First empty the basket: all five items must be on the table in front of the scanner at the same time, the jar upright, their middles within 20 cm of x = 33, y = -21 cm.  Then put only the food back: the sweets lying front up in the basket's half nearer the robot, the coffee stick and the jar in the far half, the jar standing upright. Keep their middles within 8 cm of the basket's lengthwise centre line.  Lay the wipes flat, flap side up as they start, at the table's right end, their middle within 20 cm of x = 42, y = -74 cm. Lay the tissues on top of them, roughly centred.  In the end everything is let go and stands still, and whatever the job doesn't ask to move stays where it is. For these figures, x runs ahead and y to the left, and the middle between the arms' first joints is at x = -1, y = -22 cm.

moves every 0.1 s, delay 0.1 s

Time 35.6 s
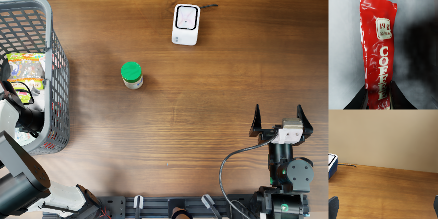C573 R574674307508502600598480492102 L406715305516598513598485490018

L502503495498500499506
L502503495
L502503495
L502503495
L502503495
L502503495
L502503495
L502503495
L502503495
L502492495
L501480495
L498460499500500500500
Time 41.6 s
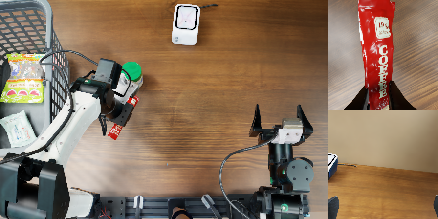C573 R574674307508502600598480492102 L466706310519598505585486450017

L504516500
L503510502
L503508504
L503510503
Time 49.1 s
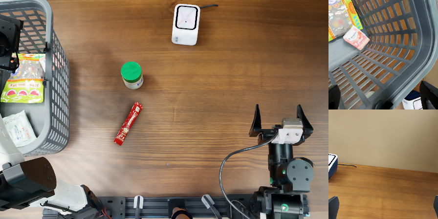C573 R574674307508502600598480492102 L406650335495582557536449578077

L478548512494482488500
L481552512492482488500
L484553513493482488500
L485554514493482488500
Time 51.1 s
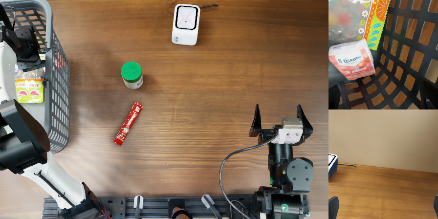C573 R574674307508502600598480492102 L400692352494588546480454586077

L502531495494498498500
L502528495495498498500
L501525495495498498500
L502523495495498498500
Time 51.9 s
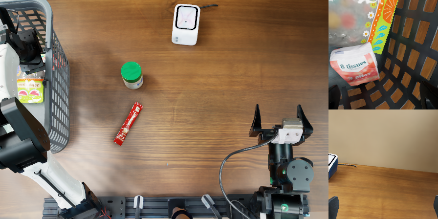C573 R574674307508502600598480492102 L400697351494589545478455587077

L501511498
L500504499
hold
hold
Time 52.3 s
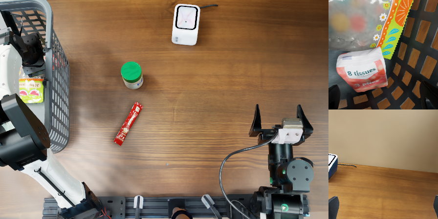C573 R574674307508502600598480492102 L400701350495591542477458588077

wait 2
L501510500
L503519500
L503518498
L503519498
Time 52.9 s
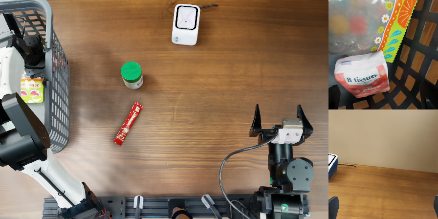C573 R574674307508502600598480492102 L401704351494590543478457587077

L501518500
L501519499
L501517498
L501514498
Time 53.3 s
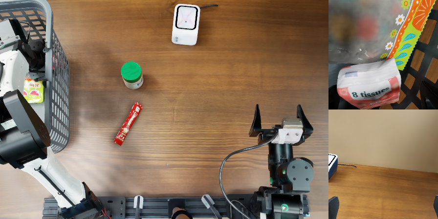C573 R574674307508502600598480492102 L401709351494590543478457588077

L501511499
L500511499
L500511499
L500510499
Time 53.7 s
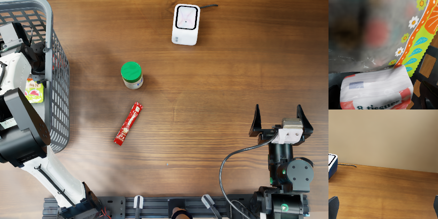C573 R574674307508502600598480492102 L401713351494590543478457588077

L500508499
L500507499
L500508499
L501508498498499499495
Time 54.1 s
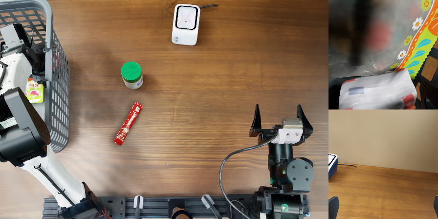C573 R574674307508502600598480492102 L401713351494590543478456587077

L501508498498499499495
L501508498498500499491
L501507498498500499491
L501506498498500499491
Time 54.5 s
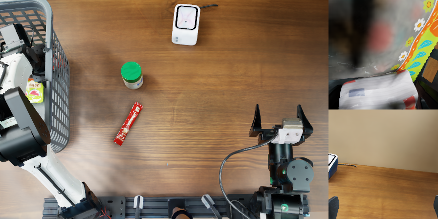C573 R574674307508502600598480492102 L401714351494590543477457587066

L501505498499500499491
L501504498499500499491
L501504498499500499491
L501503499499500500491
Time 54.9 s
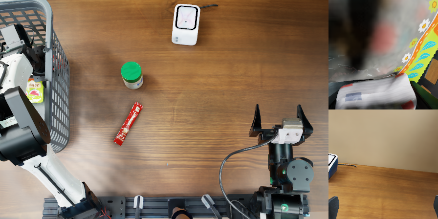C573 R574674307508502600598480492102 L401715351494590543477457587054

L501502499499500500491
L500502499500500500491
L500501499500500500491
L501501499500500500495
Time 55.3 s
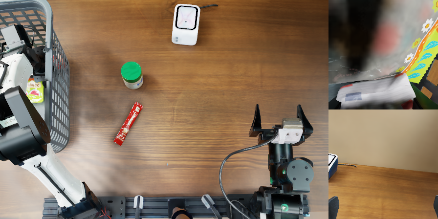C573 R574674307508502600598480492102 L401715351494590542477458588046

L501501499500500500495
L500501499500500500495
L501501499500500500506
hold
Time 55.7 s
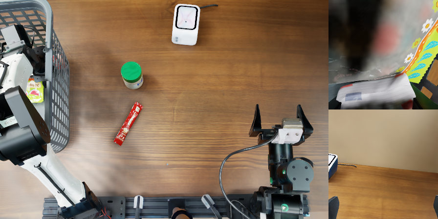C573 R574674307508502600598480492102 L401715351494590542477458588046

hold
L500490499
L500478499
L497457500
L494437502503501501500
L483419503509502503500
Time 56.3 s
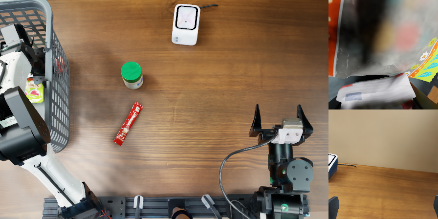C573 R574674307508502600598480492102 L402713347496594534475466591046

L481426509513502504500
L476419503515502504500
L473412494516503504500
L478423496515503505500
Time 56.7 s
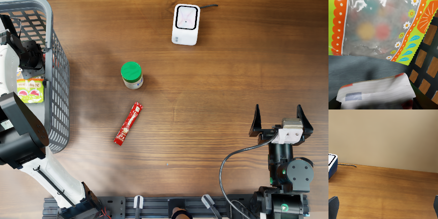C573 R574674307508502600598480492102 L399702345498594534476467591046

L477415495517503506500
L484410490516505506500
L488423493515504505500
L488415491517504507500
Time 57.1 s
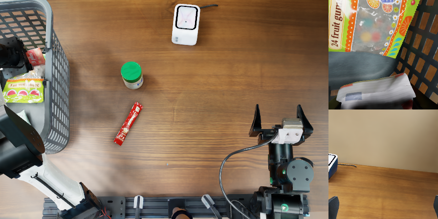C573 R574674307508502600598480492102 L394687341498592539477462590046

L500410487516506506500
L501423490515505505500
L505416491517505506500
L518415489515506505500
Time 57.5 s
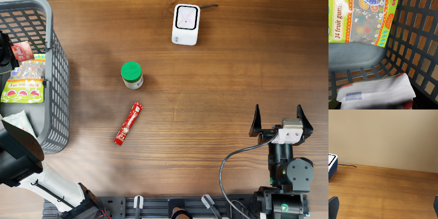C573 R574674307508502600598480492102 L393672338499590544481457588046

L515429492514505505500
L523424492516506506500
L540427490514509505500
L535438493512508504500
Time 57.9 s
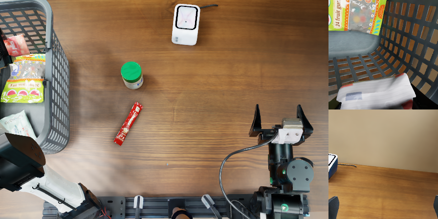C573 R574674307508502600598480492102 L398660335500588547484454587046

L541436492513509504500
L542447491511509503500
L547453492509509502500
L548457492509509502500
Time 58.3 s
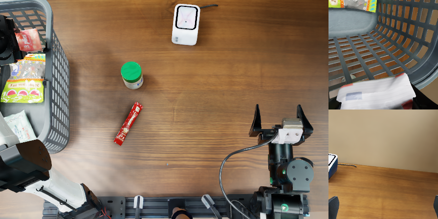C573 R574674307508502600598480492102 L411651334505587548493452588046

L532461492509505502500
L531468492507504502500
L534472492506505502500
L542476493505507501500
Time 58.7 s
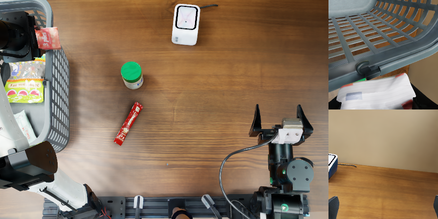C573 R574674307508502600598480492102 L423649334511588546501454589046

L530475492506504501500
L528479491505503501500
L530484491503504501500
L538489491502506501500
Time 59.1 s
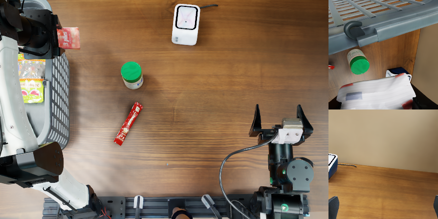C573 R574674307508502600598480492102 L436650335515589542508456589046

L527488491503504500500
L526491492502503500500
L528492494502504500500
L536496496501506500500
